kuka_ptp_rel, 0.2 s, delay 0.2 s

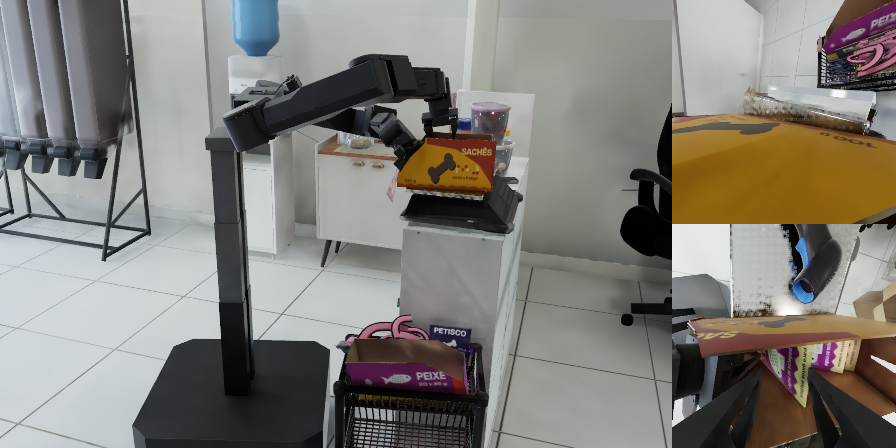R joints -113 19 112 -71 -99 32 71, 651 -61 228, 19 7 -98, 97 -16 18, 51. L joints 74 -16 -76 96 32 -22 -63, 606 -82 135, 61 -43 -67, -70 10 -70, 0. Torso joints 74. Base. Camera 411 -1936 659, -4 94 -34, 100 4 0

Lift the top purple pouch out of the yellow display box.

R: PTP_REL {A1 -1.82, A2 0.51, A3 0.41, A4 -3.75, A5 -1.37, A6 -1.91, A7 -0.66}
R: GRIP(50.3)
L: PTP_REL {A1 0.20, A2 -0.88, A3 1.28, A4 5.91, A5 4.97, A6 1.63, A7 -6.47}
SET_base({forward 0.1, left 0.1, turn_left -0.09})
